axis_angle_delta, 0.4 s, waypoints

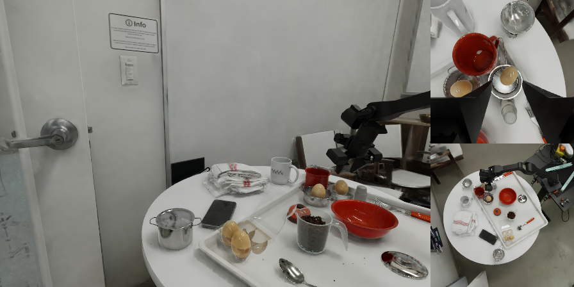R 538 -240 107, 36 -15 -92, -40 -92 0, 54. Camera 175 659 419, 75 -61 -25, -63 -78 2

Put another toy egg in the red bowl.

position: 5.4 12.2 3.1; rotation: -0.24 -0.52 0.82 10.3; gripper: 5.5
